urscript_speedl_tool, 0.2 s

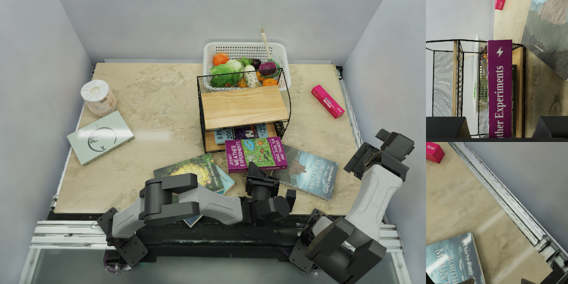R 467 811 324, 35 84 41, 76 0 -65, 60. L 131 839 371, 21 21 95, 6 97 -23, 21. Camera 939, 0 87 49, 100 -1 0

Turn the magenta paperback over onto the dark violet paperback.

speedl(in_tool([0.000, 0.000, 0.000, 0.00, 0.00, 0.00]), a=5) # right
rq_move(48) # right
speedl(in_tool([0.002, -0.010, -0.004, 0.00, 0.02, -0.03]), a=5) # left
rq_move(255) # left
